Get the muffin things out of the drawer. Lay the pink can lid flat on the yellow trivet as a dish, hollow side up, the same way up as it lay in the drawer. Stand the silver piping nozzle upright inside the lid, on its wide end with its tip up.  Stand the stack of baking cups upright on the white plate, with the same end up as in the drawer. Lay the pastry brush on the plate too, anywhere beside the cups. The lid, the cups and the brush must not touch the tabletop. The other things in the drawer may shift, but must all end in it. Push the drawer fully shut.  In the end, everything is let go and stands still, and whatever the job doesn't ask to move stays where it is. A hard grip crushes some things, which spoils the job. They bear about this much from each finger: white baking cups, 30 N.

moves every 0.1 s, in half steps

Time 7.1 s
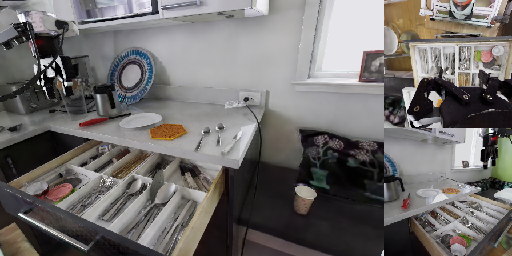C523 R401536395508598481412516545088e343475300

R486522509501492502460
R475546520503484501460
R453586536506472504460
R434618547508462506461
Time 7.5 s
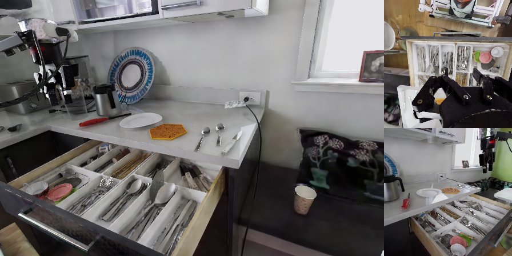C523 R398542398509598483409515539060e344475300

R421638552509454507471
R417648553509450507482
R417648553509450507492
R417648553512450509500
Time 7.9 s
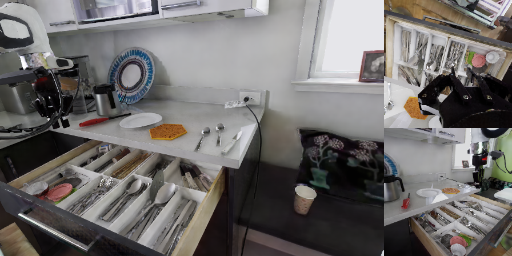C523 R386563407510599489402512517036e347474301

R417648553510450509500
R418646555510450509500
R420648554510450509500
R421650554510452509500
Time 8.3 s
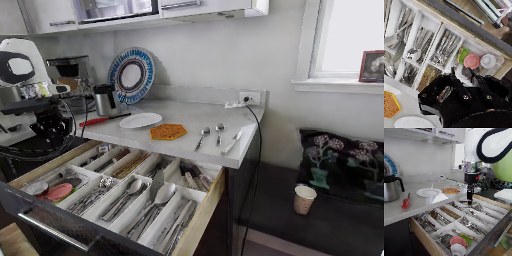C523 R375582414509599495401509496036e350472307

R426656550508456510500
R431660546506460511500
R444660539505466509500
R455660533505470507500
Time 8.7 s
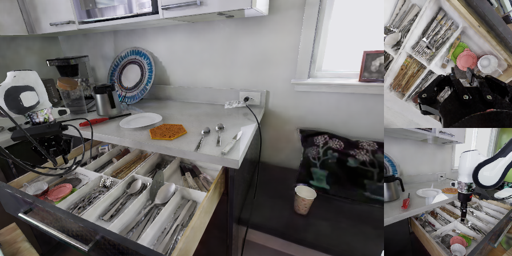C523 R364607421506600501403506475036e357471326

R473636525503478503500
R483614517501486502500
R494570513
R500534513
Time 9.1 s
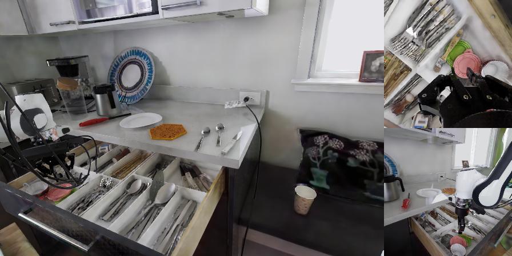C523 R361623422504600501406504467036e362473342

R503508516
R505496515
R507494513
R505496509
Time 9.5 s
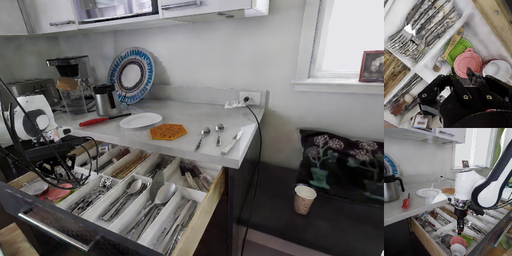C523 R361625423504600501406504466036e363474344

R505496507
R503498503
hold
hold
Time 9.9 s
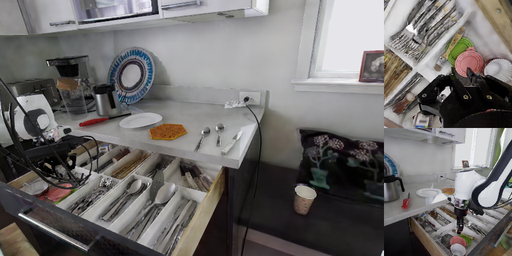C523 R361624424504600502406505467036e363474344

hold
hold
R500524500499500503500
R501550502498500505500
R501566502498500507500
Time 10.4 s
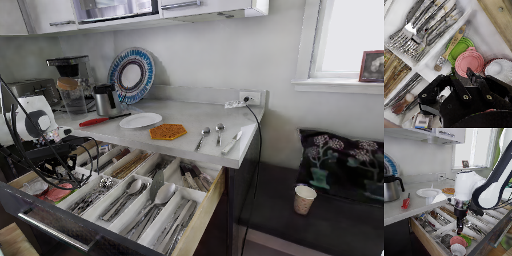C523 R361626424504600502406504467036e364475347

R503574501496500508500
R503568503496500508500
R504556505496500506500
R505538507
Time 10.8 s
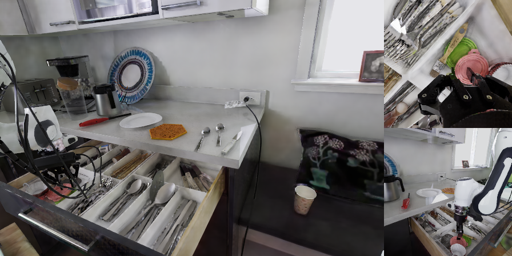C523 R361635423500600501406501466036e368478354

R505522507
R506512506
R506506504
R507506502
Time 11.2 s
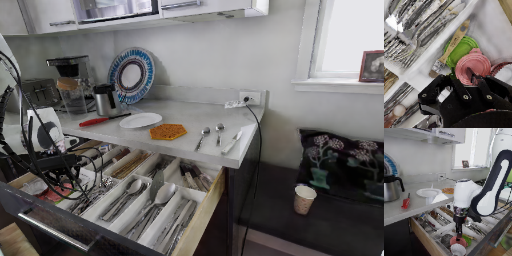C523 R361636424500600500406500466036e369480357

R506506500
R504506501
R500504500
hold
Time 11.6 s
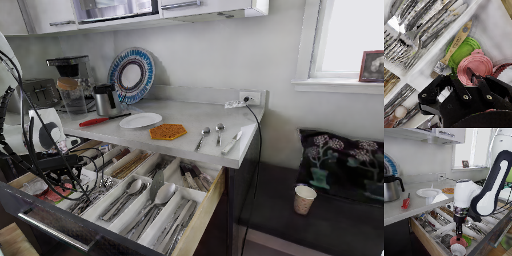C523 R362637424500600500406500467036e370480357

hold
hold
hold
hold
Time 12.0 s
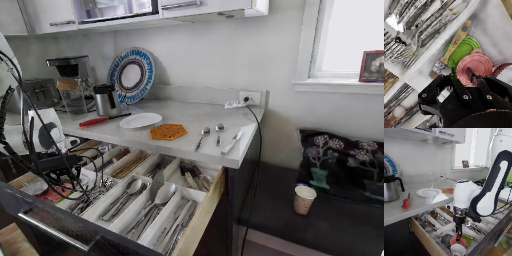C523 R361637424500600500406500466036e369480358

hold
R502500499500502500464
R502500499500502500464
R502500499500500500467
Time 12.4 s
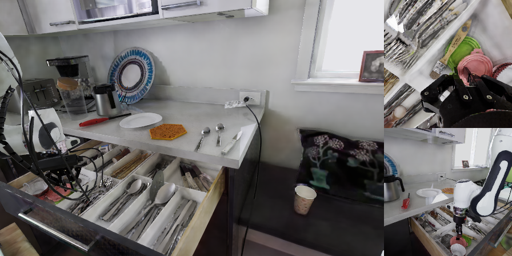C523 R362637424500600500406500467019e369480358

R500500500500500500477
R500500500500500500485
R500500500500500500485
R500500500500500500485
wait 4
R511486502
R522474507501500497490
R528440507502500493490
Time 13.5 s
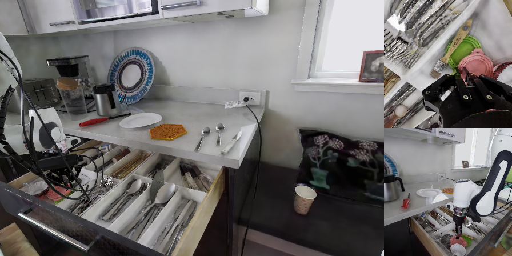C523 R362636425500600501406501467016e369479356

R534408505503502490490
R531394497502502489490
R524388489502500489490
R515416482499498492490
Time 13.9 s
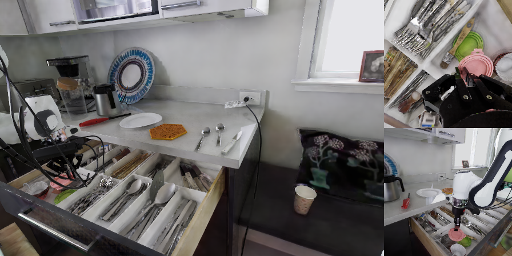C523 R366624429505600504405506470016e366476348

R508448474498496494490
R506476470495496498490
R504492469493496498490
R503496471494496500490
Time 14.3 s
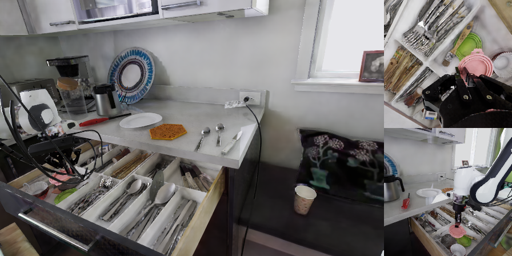C523 R366620428507600505405508469016e363474343

R502494476494496500490
R504492482
R504492488
R504492494
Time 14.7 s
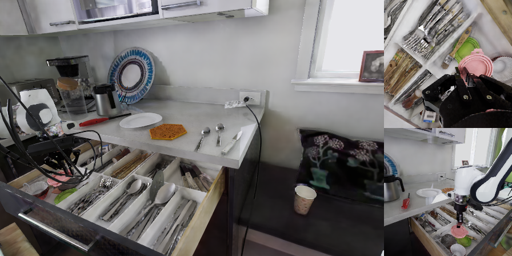C523 R366620426507600502406507468016e363473341

R501496497
hold
hold
hold
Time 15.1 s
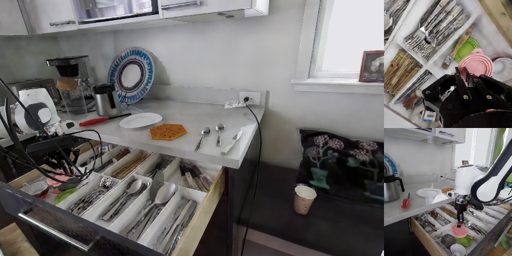C523 R367619425507600502406507468016e362473340

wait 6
R508468512500504500490
R519434523500506500490
R553394534501518502490
R581362543503528501490
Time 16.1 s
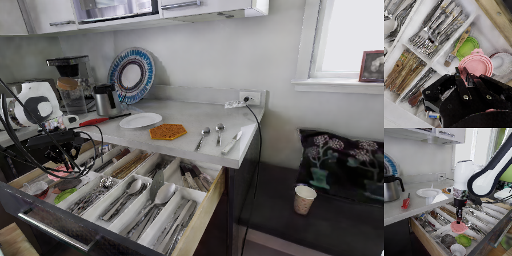C523 R368614427506600502404506471016e361472338

R612356547503536501490
R629360547501542502490
R640378552501544504490
R645396556499544504490
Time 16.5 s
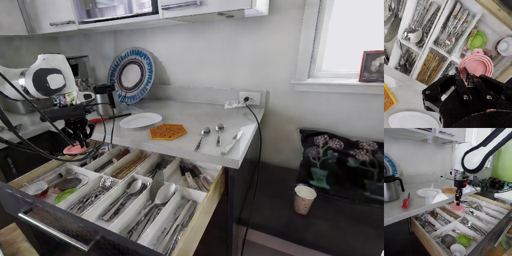C523 R388591434506600502400506493016e361471330

R652418563499546504490
R656436569498546505490
R663458576496546506490
R669474582496546506490
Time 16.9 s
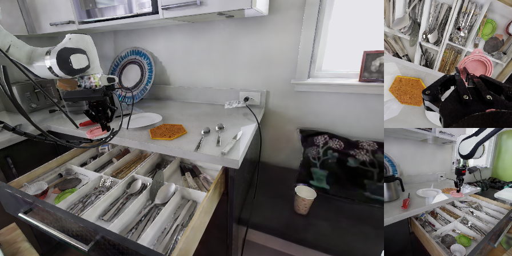C523 R410579442503600503401503513016e367472335

R677492585496544506490
R682504588495542504490
R684518587494540502490
R687526588494538502490
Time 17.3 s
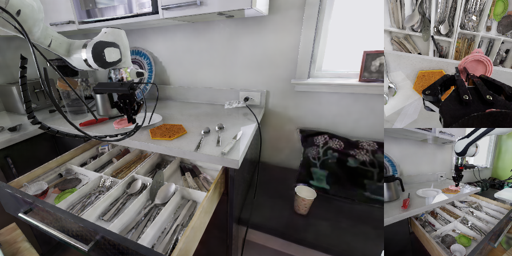C523 R431577450501600503404500530016e377476346

R688534588494538500490
R690538587494536500490
R676562588494532500490
R662582586493526498490
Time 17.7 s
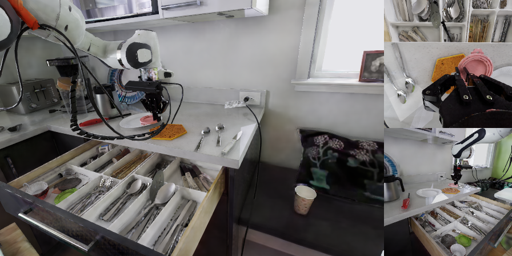C523 R456579460499600503410498544016e391487360

R616598569493518498490
R575604550492512496490
R543586531492510496490
R528564518494508496490
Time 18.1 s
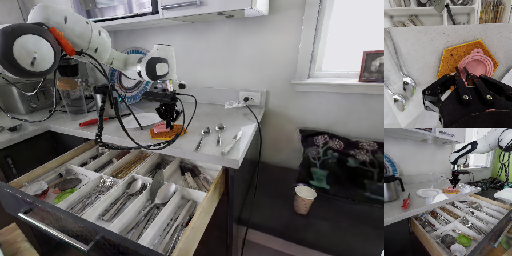C523 R468593468496600502413496548016e401501370

R521536512495508493490
R520520508495506493490
R517514507497506491490
R517514507495506491490
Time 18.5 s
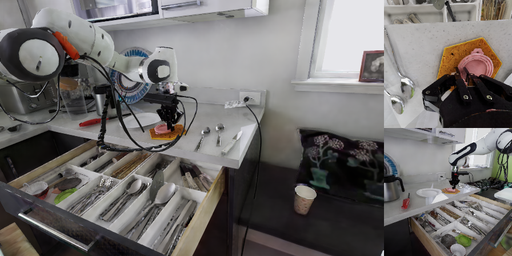C523 R469595469496600502413496549016e402503372

R516516503495506493490
R516518503495506493490
R515518501495504493490
R513514502495502493490
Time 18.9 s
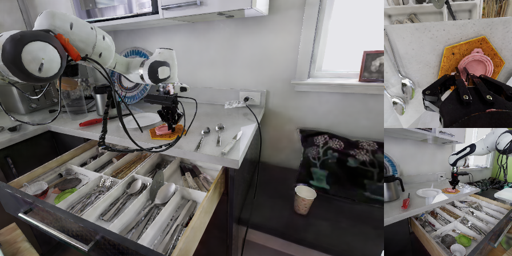C523 R469596469498600500414498550016e403504372

R510508503498502494490
R507502502
R504502501
R504502501
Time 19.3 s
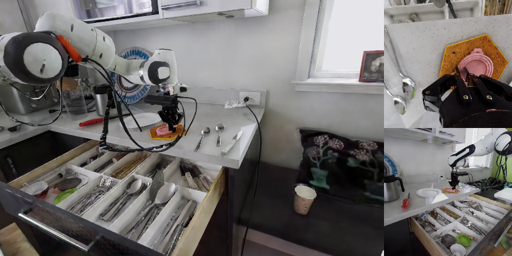C523 R470597469500600500414500551016e402505373

hold
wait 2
R502502499500500500514
R499502498500500500513
R499502498500500500513
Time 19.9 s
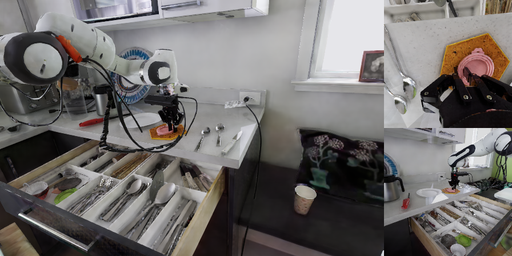C523 R471597469500600500414500551026e402505373

R497500499500500500505
R496498499
R497498499
R497498499
R497498499
R497498499
R497498499
R497498499
R489470498
R482440498
R443416495500490500500
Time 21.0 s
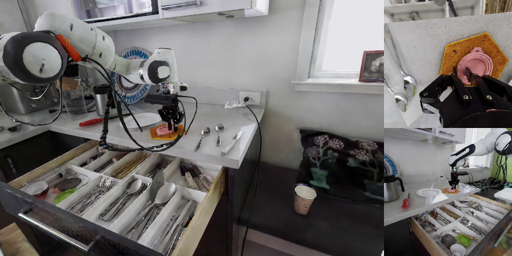C523 R471596470501600500414500551029e402505373

R404400492501484502500
R355422482499472503495
R324450471499464503495
R310476462499458503500
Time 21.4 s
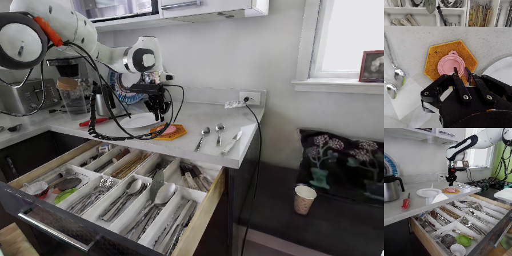C523 R453584473500600503409499541023e394495368

R311492457502456499500
R316498455504456499500
R320498454503454497500
R324494452503454497500
